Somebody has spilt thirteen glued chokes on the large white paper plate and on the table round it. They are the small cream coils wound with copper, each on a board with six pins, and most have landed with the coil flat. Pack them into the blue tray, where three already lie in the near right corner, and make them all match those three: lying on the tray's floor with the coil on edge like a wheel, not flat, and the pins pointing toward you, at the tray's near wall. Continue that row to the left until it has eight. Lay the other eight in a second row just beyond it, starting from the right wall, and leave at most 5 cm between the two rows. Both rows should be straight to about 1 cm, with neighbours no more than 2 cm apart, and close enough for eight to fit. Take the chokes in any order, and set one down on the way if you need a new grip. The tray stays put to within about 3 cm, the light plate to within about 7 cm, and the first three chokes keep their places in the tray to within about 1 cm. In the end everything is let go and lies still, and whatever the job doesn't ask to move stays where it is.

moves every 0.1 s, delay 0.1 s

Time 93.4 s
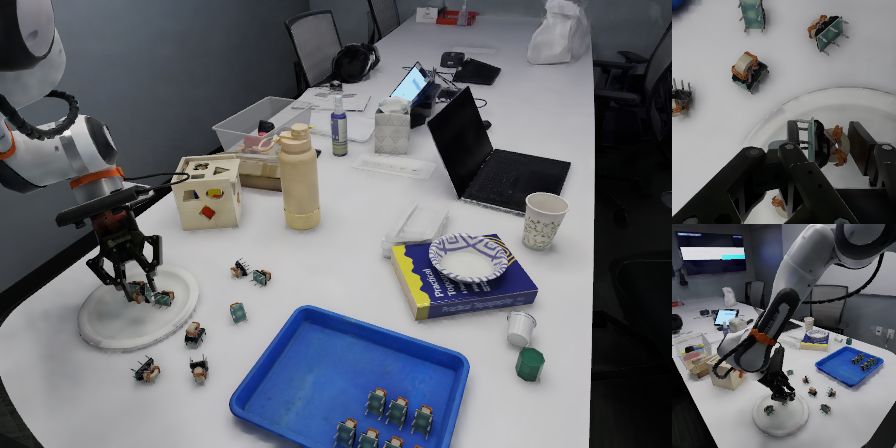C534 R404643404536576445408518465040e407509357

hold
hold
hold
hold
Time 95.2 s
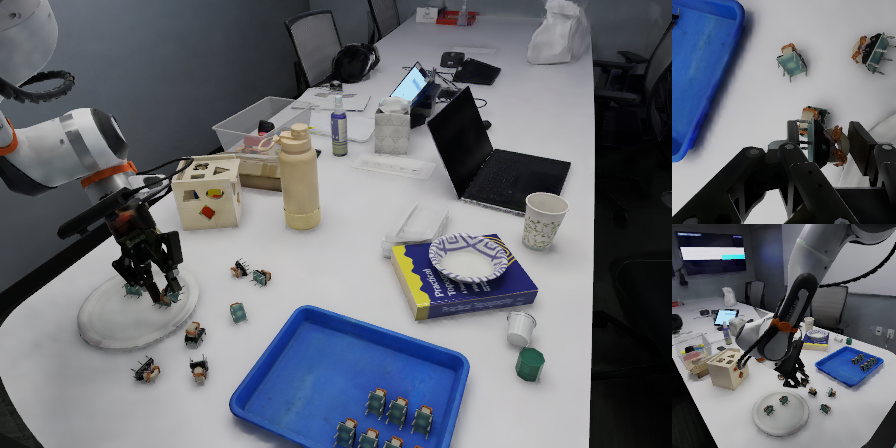C534 R423635395543575450414551504040e409495349

R574484465530532467490
R574490467531532467490
R573494468532532468490
R573499470533531468490
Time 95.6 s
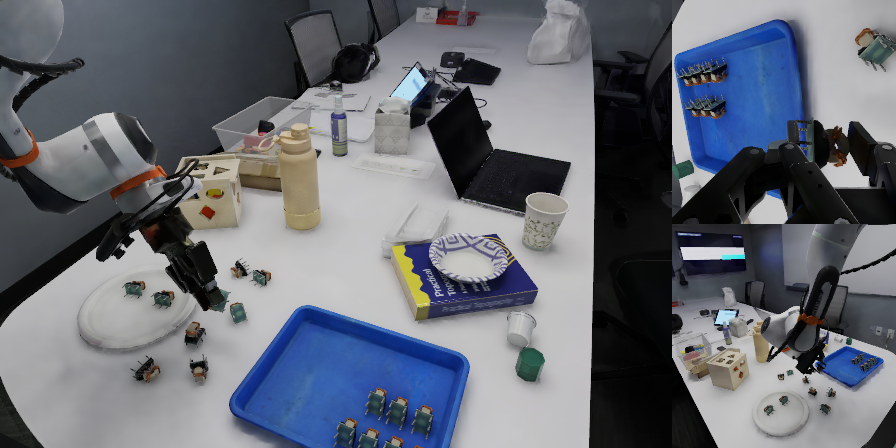C534 R450631383552572455451569554040e411487343

R574503472533531469490
R575510474533530469490
R576517477533529469490
R575522479533526470490
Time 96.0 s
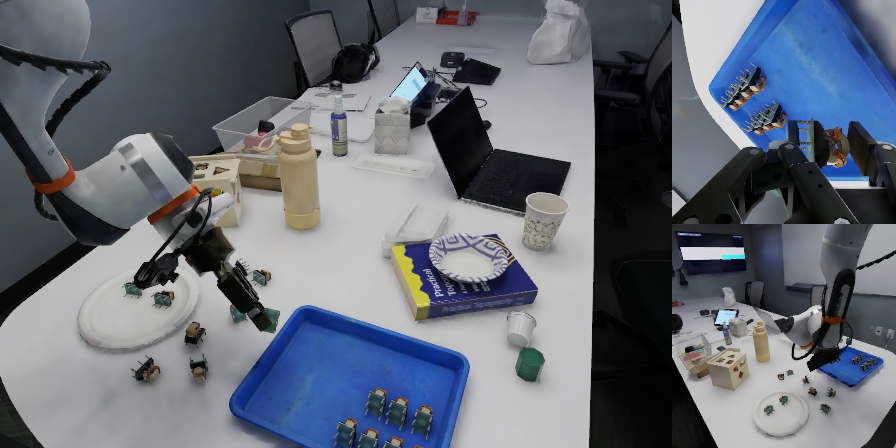C534 R473633372560569459497553585040e414487342

R574525481531524471490
R565524484527520475490
R557522487523516479490
R543514489517512484490
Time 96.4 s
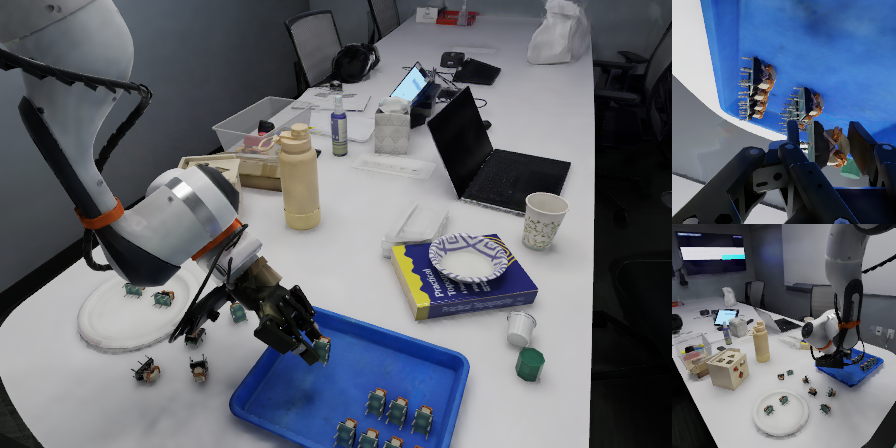C534 R491639363565565461529526592040e415491346

R533506490513510488490
R522501499507504492490
R515499507504500494490e485512509
R510498511501497496490e483511509
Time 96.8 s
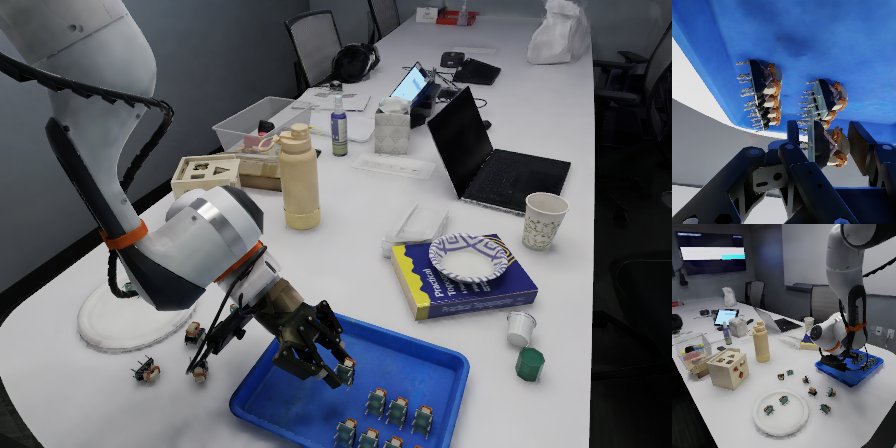C534 R499642357566564460544510589040e416496349

R507499511500496497490
R505500509499496498490
R505500508499497498490
R508505507499498498490
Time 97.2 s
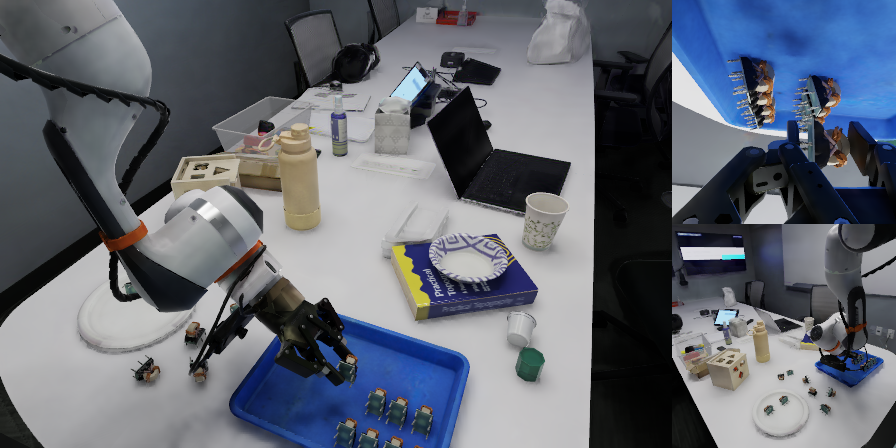C534 R499641358568563462542508590040e414497351

R509511507
R510520506e490529517
R511527505500498498490e489536520
R510530503499498498490
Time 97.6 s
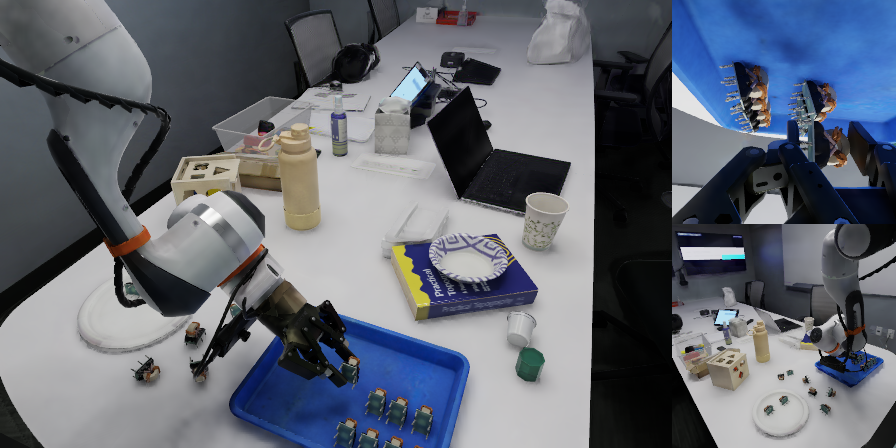C534 R500644359568563463542507590040e412501353

R509531502499498498490
R507527502
R506522502e490530513
R502515501e489521509
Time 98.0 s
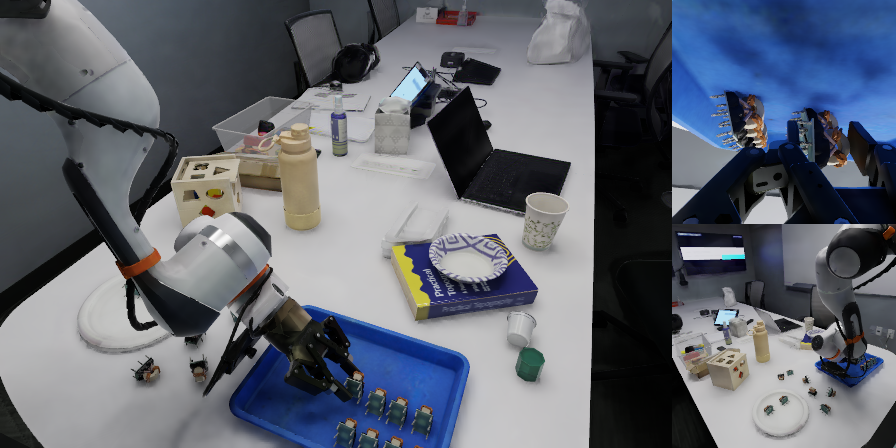C534 R502653358569562463542507590040e409510358

R500509501499499501490
R499504502
R500502503e496504501
R502500503e498502501
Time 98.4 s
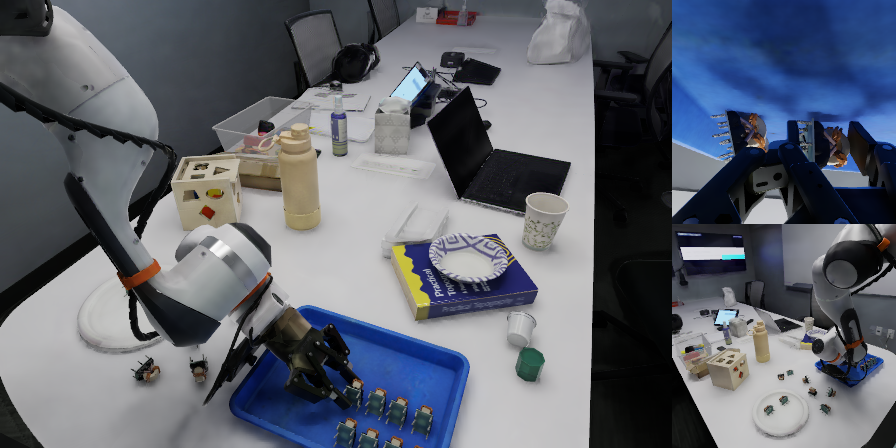C534 R502655357570562463542507590040e407514359

R502500502
R502500501
R501501501498499502490
hold
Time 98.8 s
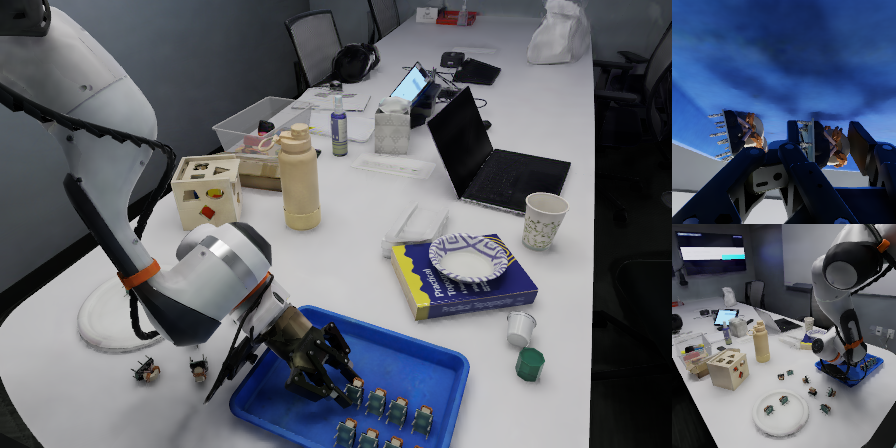C534 R502655358569562463542507590040e407514359

hold
hold
R501501501500500500514
R501501500500500500513
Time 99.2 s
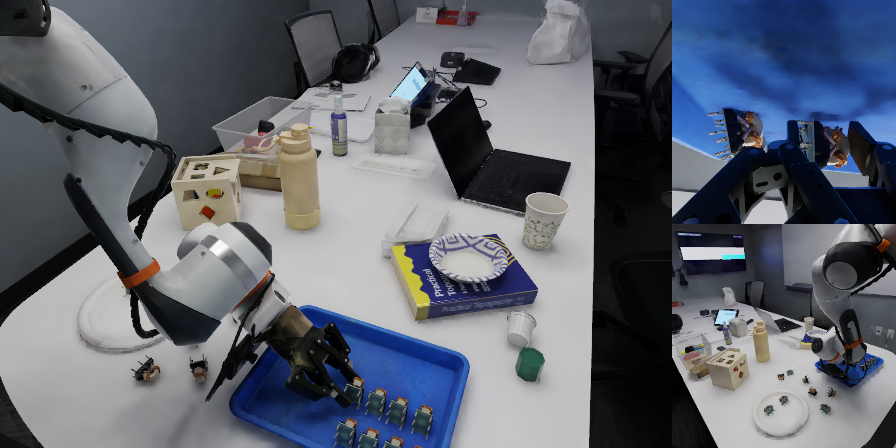C534 R502655358569562463541508591040e407514359

R501501500500500500513
R501501500500500500507
R500501500
hold
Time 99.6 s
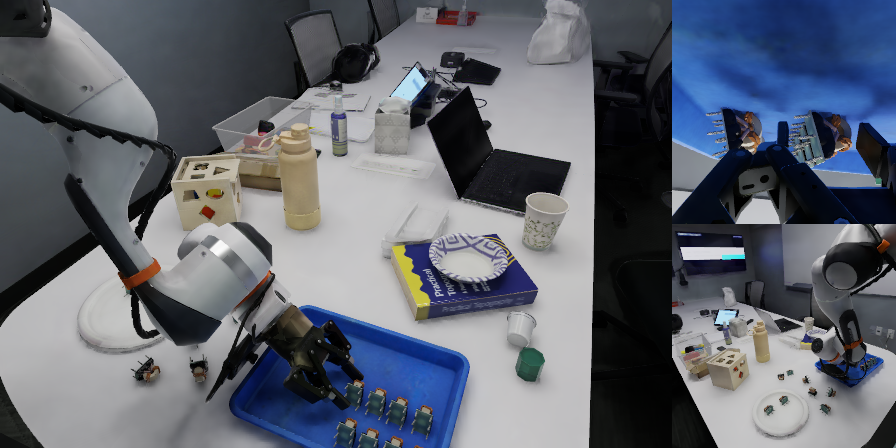C534 R502655358569562463541508591054e407513359

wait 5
R497490498500501500500
R493480497499502500500
R488466501499503501500
R483454503499503502500
R472446509502505504500e495439469
R463443512504507506500e496433462
R451448518508511509493
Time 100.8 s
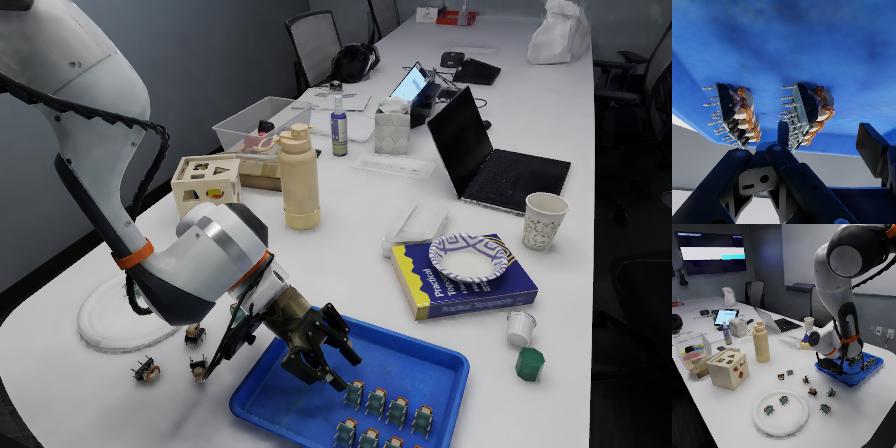C534 R500647362567564463543507590054e407506356

R443455522510513511493
R433464533513517513494
R427471542515520514500
R423482551515523515500
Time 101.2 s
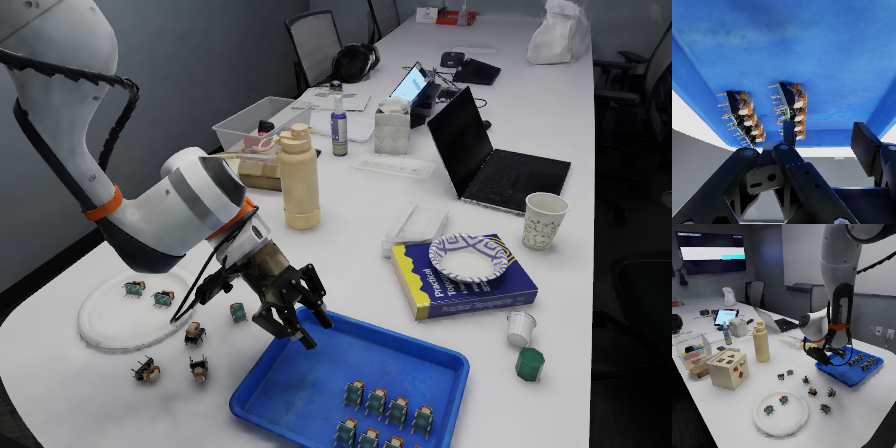C534 R487636374556575464554500584046e407492347

R424490558515524515500
R429505562513525514500
R433517564512525514500
R440523556509523512500
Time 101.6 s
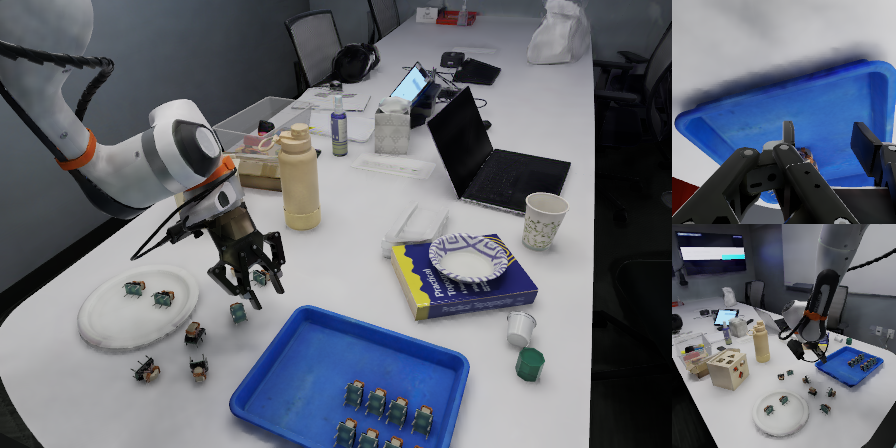C534 R462635396532590470575496566046e409489344

R447526549506521510500
R456523533504517508500
R462518522503513506500
R474511510501509503500
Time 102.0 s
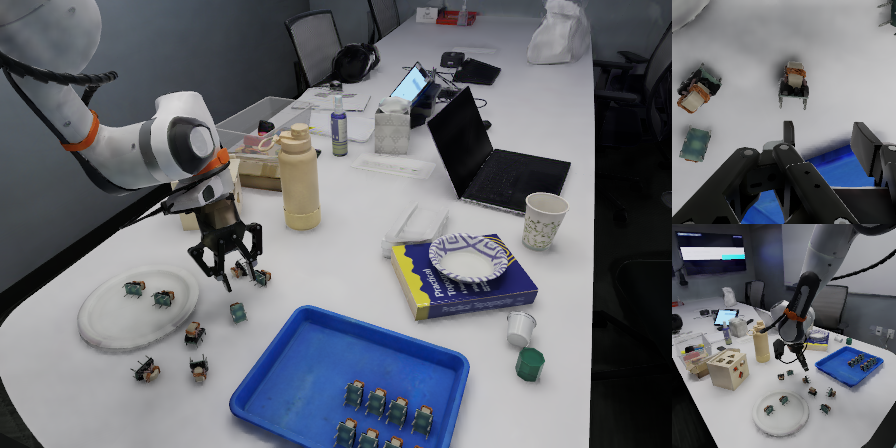C534 R448642409518595474584499554046e410493348

R483505503500506502500
R490501500499505501500
R492500498499504501500
R493500498499504500500
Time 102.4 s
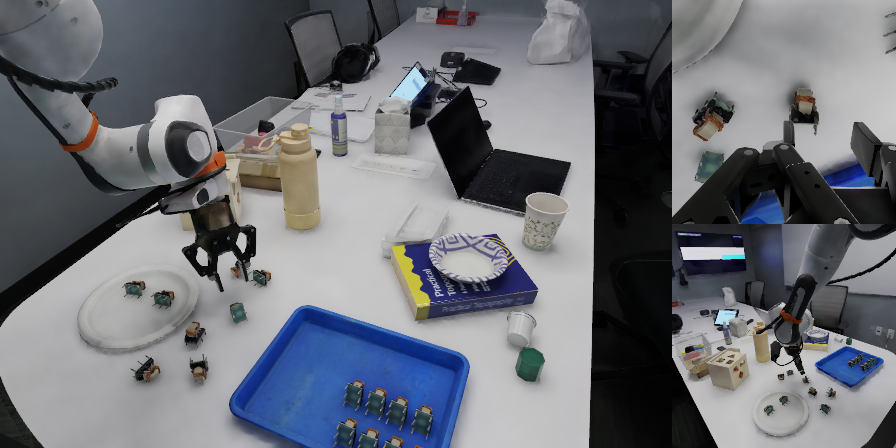C534 R446643411516595474586499552046e410495349

R492501498499504500500
R492500498498503500500
R494500497
R497499498
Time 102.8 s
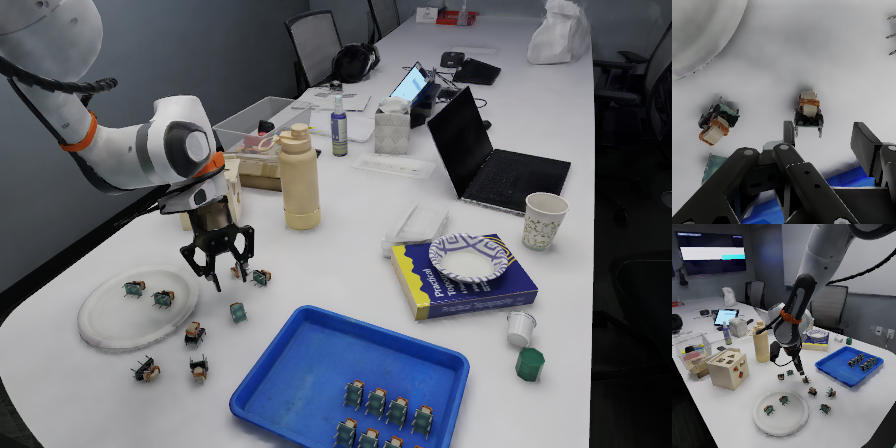C534 R444643410515595474587500550046e410495349

hold
hold
hold
hold
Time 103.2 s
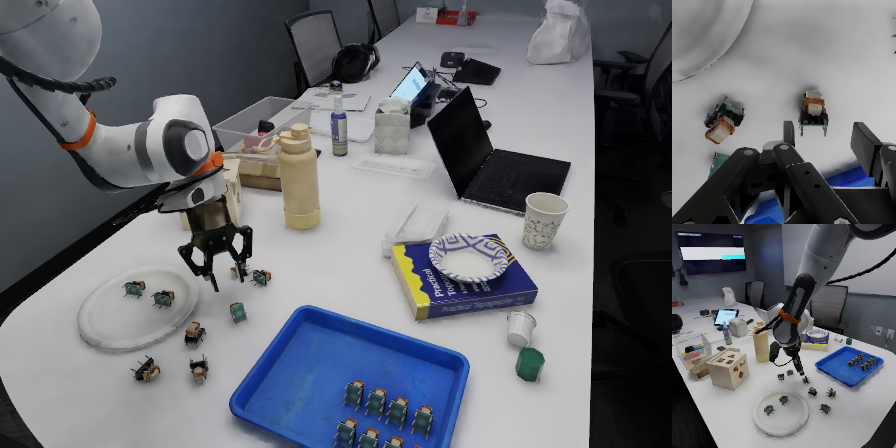C534 R444643410515595472587500549046e410495349

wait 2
R501509504502500500500
R502517509503501500500
R502525509503501500500
R503531509503501500500
R503533507503500500500
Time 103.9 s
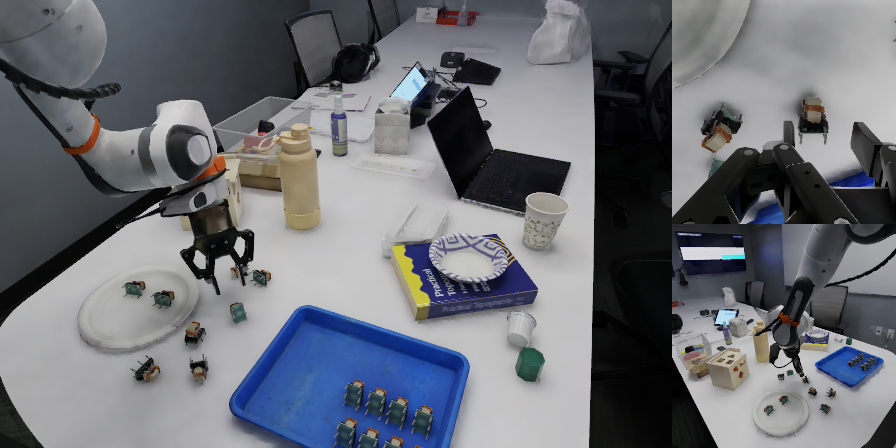C534 R444647411515595472588500548046e410498351

R503533506503500500500
R502525501502499500500
R501518495501499500500
R500510497
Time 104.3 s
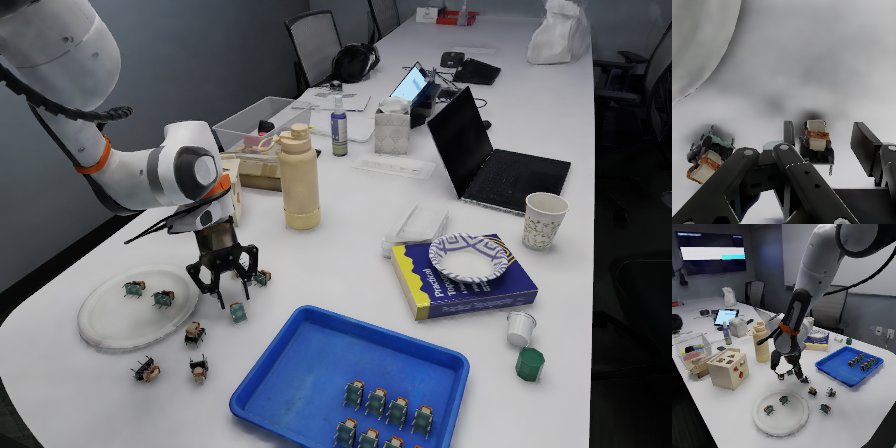C534 R445655410515595471588501548046e411503354

R499505500
R499502503
R500501504503499500500
R500501504503499500500
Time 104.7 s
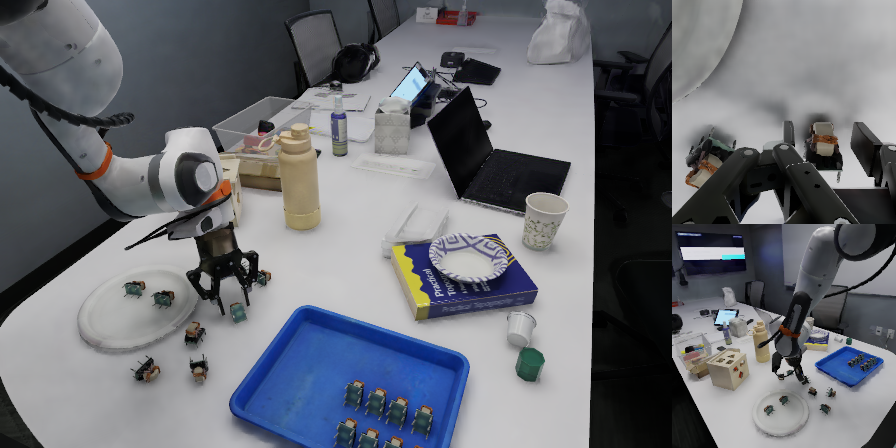C534 R445657408515594470588501548046e411504355

R500501504
R500501502502499500460
R500501500501500500460e495500500
R500501498501500500460e495500500
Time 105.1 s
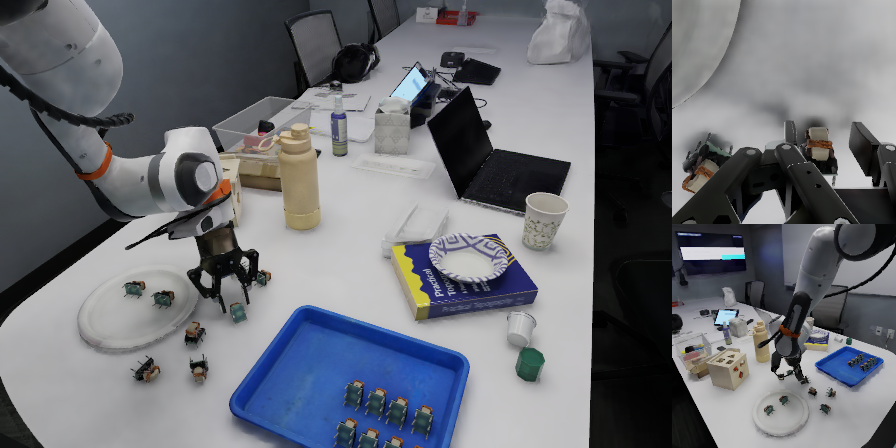C534 R445657410515595472588500548034e411504355

R500501497500500500467
R501500497500499500476
R501499498500498500486
R500487491498498500486
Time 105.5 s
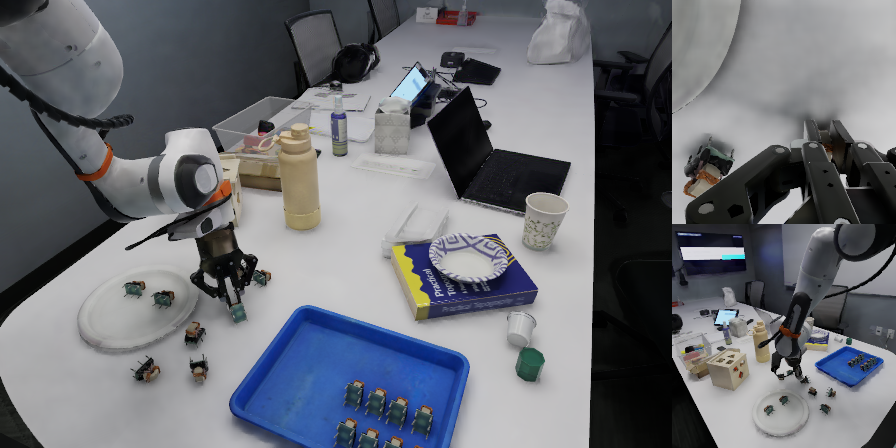C534 R444657410514595473588500547014e411504355

R499476484496498500486
R498465485496499499490
R498456486497499500490
R498455489497499500490
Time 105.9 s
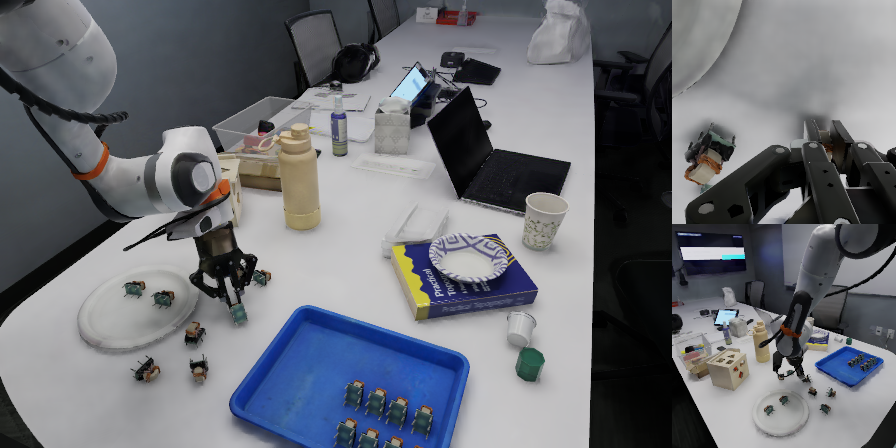C534 R445654408516595472588500548014e409502354

R498457491497499500490
R499471499499500500490
R500484507501500500490
R501492506
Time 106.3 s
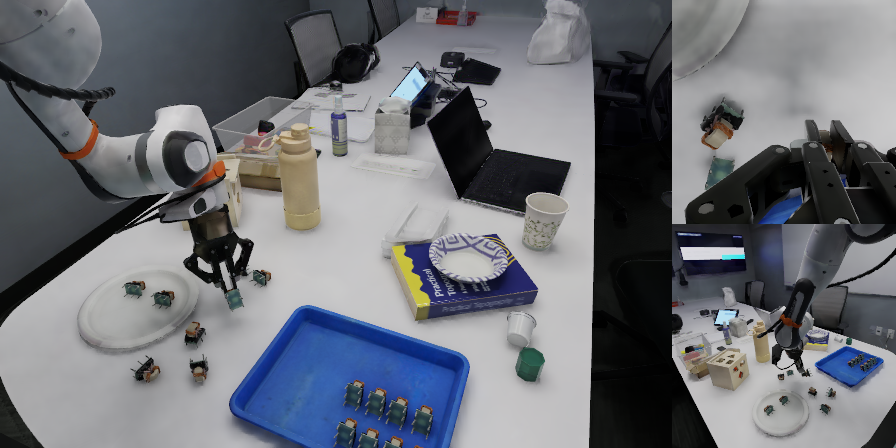C534 R444645408515595473588500548014e408496350

R501495503
R501495503
R501495503
R501495503
R501495503
R501495503
R501496502
R501496501
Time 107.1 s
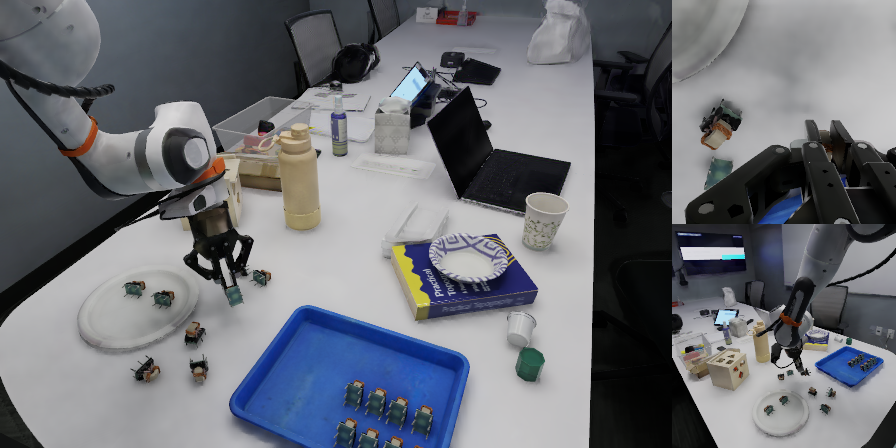C534 R444645409515595474588499548014e408496350

R501497499
R501498498
R501498498
R500499498
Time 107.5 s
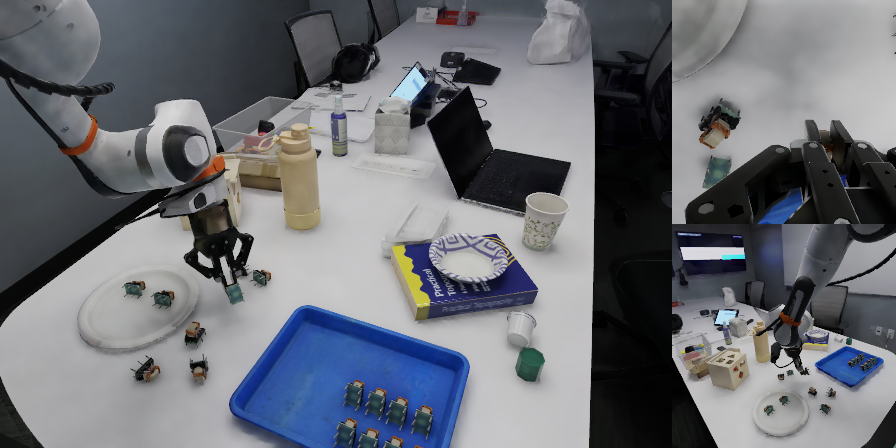C534 R445644410516595473587499549014e409496350

hold
hold
hold
hold
hold
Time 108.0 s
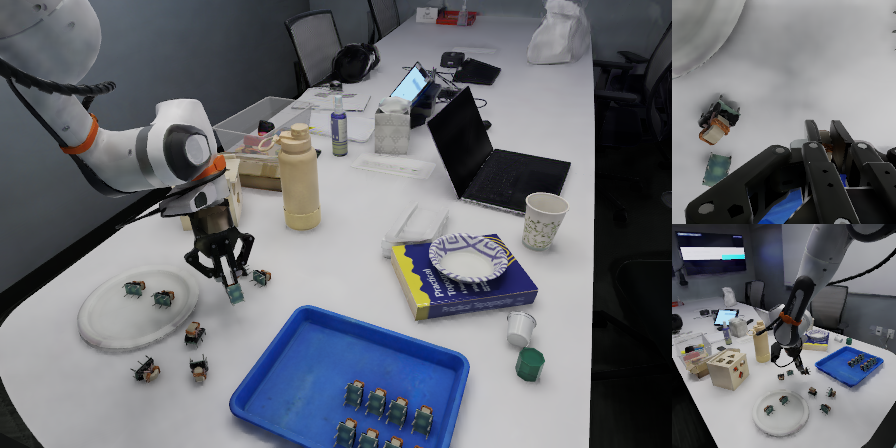C534 R445644409515595473587500549014e409495350

R500495495501503501490
R502489490502506501490
R508481479504510501490
R513474467504514502490
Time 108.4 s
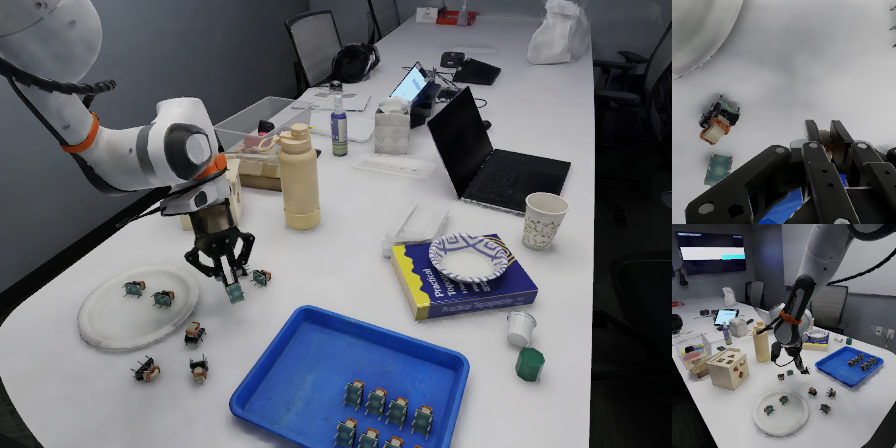C534 R445643409515595473589499546014e410494349

R523468454505520502490
R531465445507525502490
R540470438507529501490
R545477434508532501490
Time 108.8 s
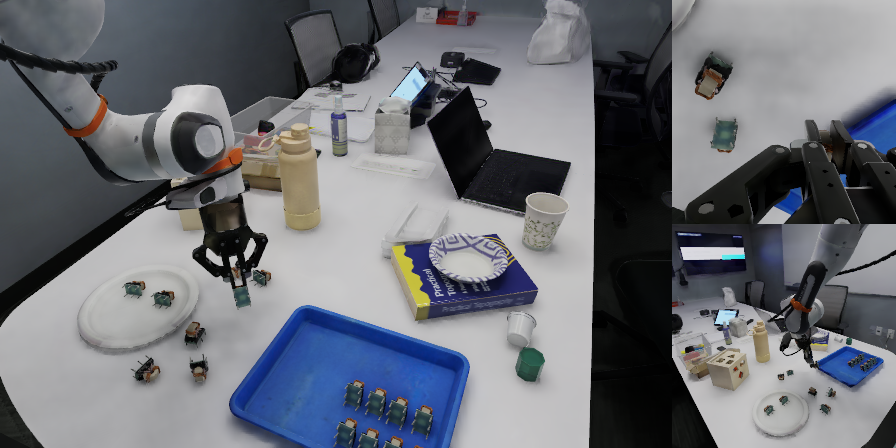C534 R454635397509596472596499528014e414486342

R549490433507534501490
R552500434506535500490e516487482
R557515437504533499490e518502498
R560526440503531498490
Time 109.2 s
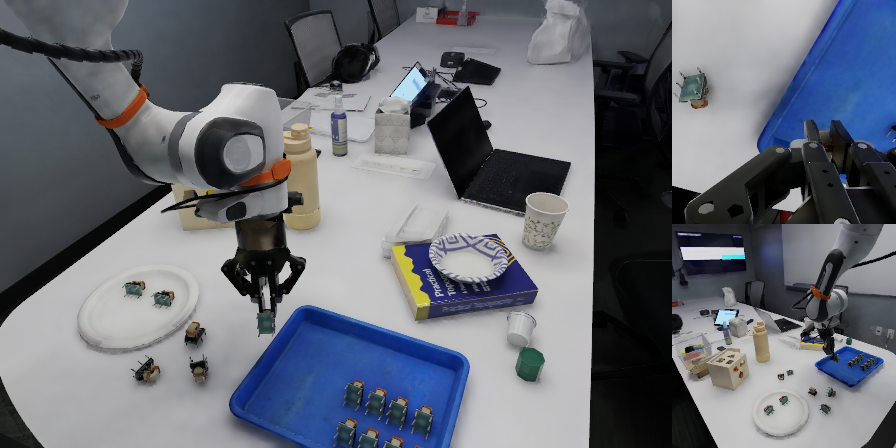C534 R470631376498596474600500494014e421479333

R555531448502526498490
R553534452501521498490
R541527458500516498490
R532519464500513499490
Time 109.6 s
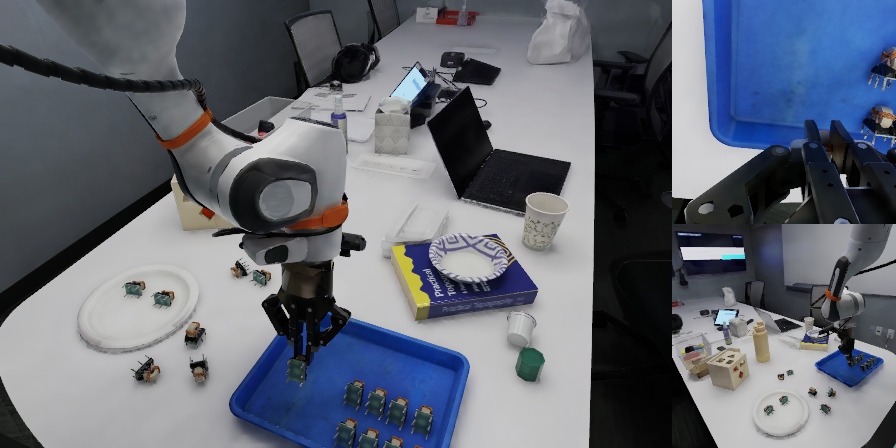C534 R484637358490596475594501466014e429482334

R522512480501507499490
R516507493502503498490
R511505500e496507510
R509504503502499498490e494507510
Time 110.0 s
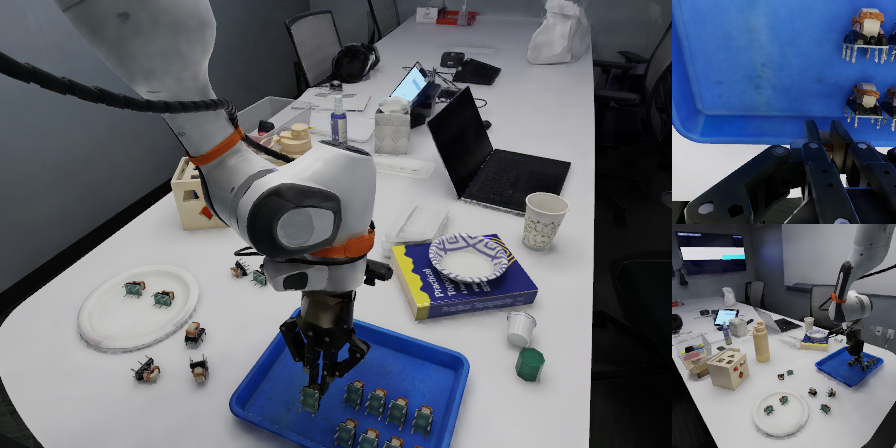C534 R488640350487596475590501457014e433484334

R510504503501499497490
R510504502501499497490
R511510502501499497490
R510516502
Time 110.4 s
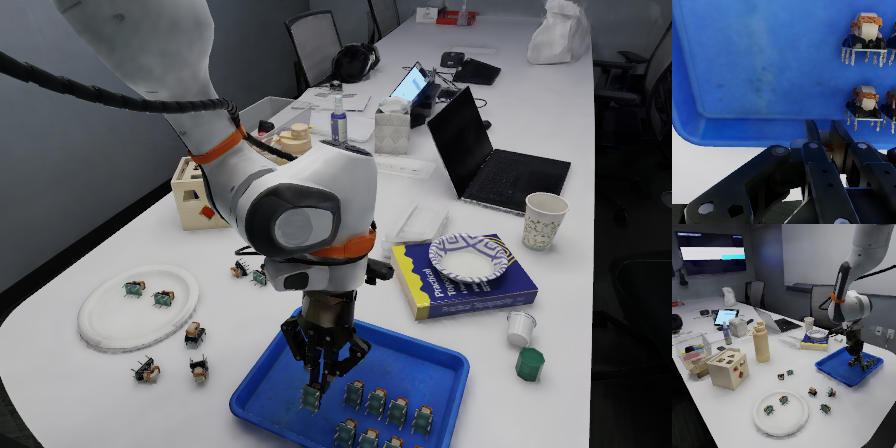C534 R489640351487596476590501457014e432485336

R510523500
R509529500
R508532501
R506533501
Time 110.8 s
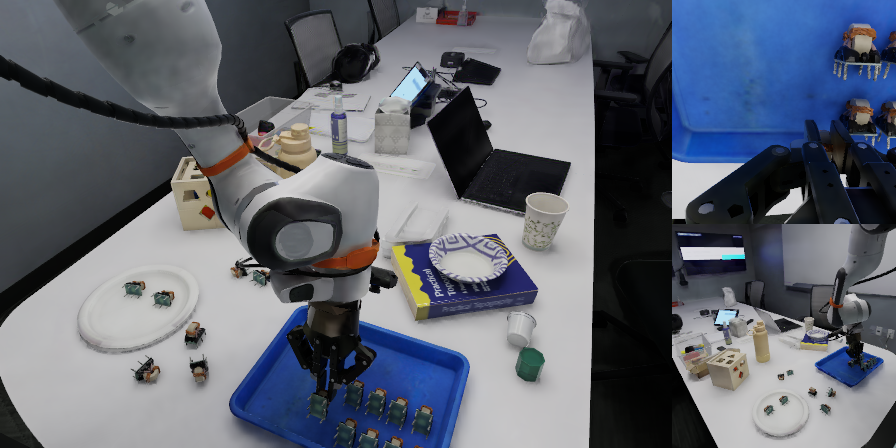C534 R491646351489596476590499457014e433490340

R505528500
R504523499
R502515499
R501509499
